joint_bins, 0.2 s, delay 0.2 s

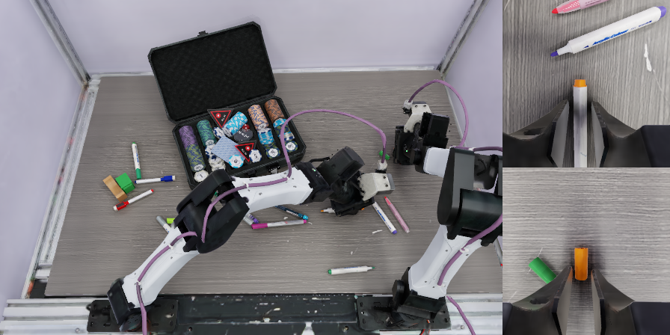R joints -13 105 52 8 -9 -10, 422 -378 21, 71 1 -70, 1 -100 0, 21. L joints -60 140 108 -16 17 19, 262 -233 19, 6 -71 -71, -100 -7 -1, 22. Camera -159 8 951, 50 2 -86, -1 -100 -3

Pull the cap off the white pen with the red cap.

129 114 136 105 127 127 59 128 118 135 112 127 127 62
